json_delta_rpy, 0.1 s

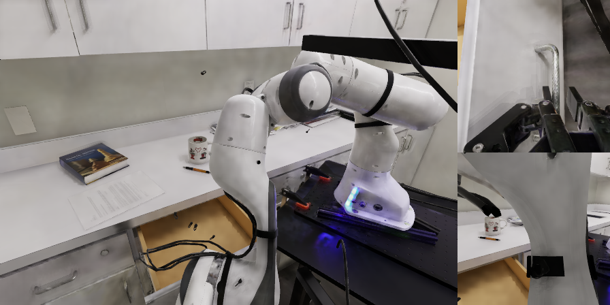R 219 412 -135, 29 -66 -69, -75 29 -59, 24. Camera -49 747 555, 55 -69 -47, -78 -62 0

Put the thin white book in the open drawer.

{"arm": {"position": {"x": -2.0, "y": 3.2, "z": 7.0}, "rotation": {"roll": 0.4, "pitch": 0.6, "yaw": -0.4}}}
